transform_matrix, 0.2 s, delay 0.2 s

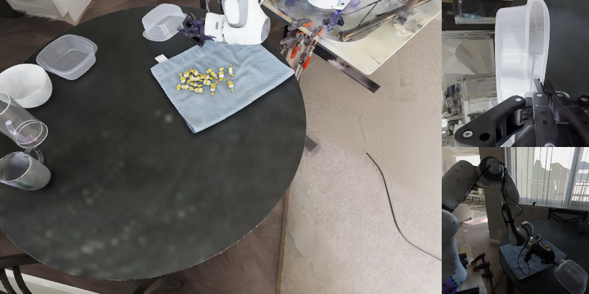R 546 -239 63, 33 -88 -33, -12 31 -94, 6. Camera 973 466 695, -30 -34 -89, -75 66 0
matrix: -0.937 -0.119 0.329 0.546 -0.350 0.309 -0.884 -0.239 0.003 -0.944 -0.331 0.063; gripper: 0.006

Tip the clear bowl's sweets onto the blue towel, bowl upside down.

matrix: -0.939 -0.104 0.329 0.553 -0.344 0.293 -0.892 -0.246 -0.004 -0.950 -0.311 0.061; gripper: 0.000
